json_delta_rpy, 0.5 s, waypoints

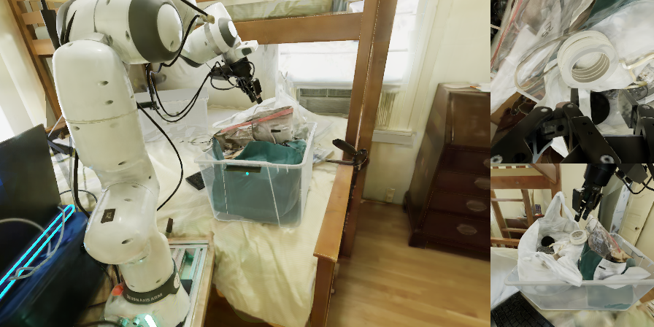R 583 -264 417, 15 -40 -90, 86 50 -8, 40. Camera -412 -267 659, 89 6 -46, 3 -100 -6

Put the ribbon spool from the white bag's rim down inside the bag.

{"arm": {"position": {"x": 14.6, "y": 2.0, "z": -0.4}, "rotation": {"roll": -0.2, "pitch": -0.9, "yaw": 0.0}}}
